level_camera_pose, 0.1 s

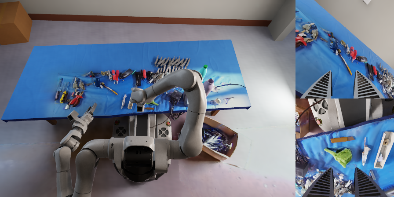R 17 1142 626, 19 88 44, -97 12 20, 49. L -369 1111 540, 13 45 89, 75 -63 21, 50. Camera 1279, 2 88 48, 100 -2 0
R504786407519588544403512520049 L408778385513545589575437521050

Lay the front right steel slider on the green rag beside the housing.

R503784406518588544402511519050 L408778385513545588575437521051
